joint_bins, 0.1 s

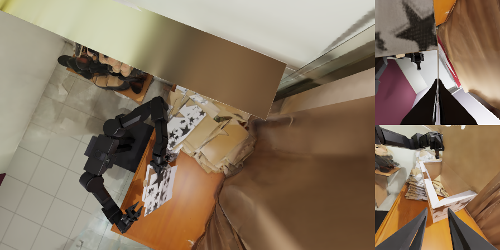R joints -31 40 -6 -98 -96 67 70, 376 -239 336, 27 95 -13, 91 -21 36, 40. L joints 102 -48 -79 105 -100 26 25, 421 46 464, 30 -91 -28, 87 14 48, 2. Camera 500 344 1629, -3 7 -100, 92 39 0

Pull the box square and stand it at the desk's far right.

121 133 142 126 128 127 135 125 135 137 124 122 133 129 141 0
